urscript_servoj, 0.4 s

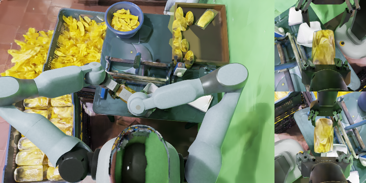R joints 40 70 -76 126 151 -41 73, 310 19 242, 26 4 -96, 84 -49 21, 95. L joints 130 38 -80 -115 -29 12 43, 373 100 197, 1 -38 -93, -84 49 -21, 74. Camera 47 9 1297, 29 1 -96, 6 -100 1
servoj([0.6946, 1.2161, -1.3223, 2.2061, 2.6390, -0.7079, 1.2761]) # right
rq_move(21) # right
servoj([2.2606, 0.6611, -1.3877, -2.0034, -0.4996, 0.2096, 0.7511]) # left
rq_move(73) # left

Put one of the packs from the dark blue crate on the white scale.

servoj([0.6829, 1.2552, -1.4235, 2.1360, 2.5138, -0.6909, 1.1610]) # right
rq_move(7) # right
servoj([2.2606, 0.6601, -1.3877, -2.0033, -0.4996, 0.2079, 0.7511]) # left
rq_move(174) # left
